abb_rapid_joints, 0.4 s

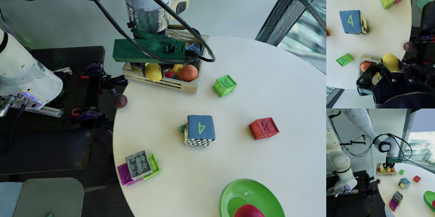R joints 30 -7 -40 -144 -5 138 -87, 446 -78 155, 0 0 -100, -99 13 0, 50. Camera 455 -395 537, 3 45 -89, 100 -7 0
MoveAbsJ [29.7,-6.7,-40.1,-143.9,-5.5,138.3,-86.6], vmax, fine, tool0;
g_MoveTo 50.3;

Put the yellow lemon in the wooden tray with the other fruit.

MoveAbsJ [35.8,2.9,-32.7,-134.5,3.8,136.5,-76.1], vmax, fine, tool0;
g_MoveTo 10.5;
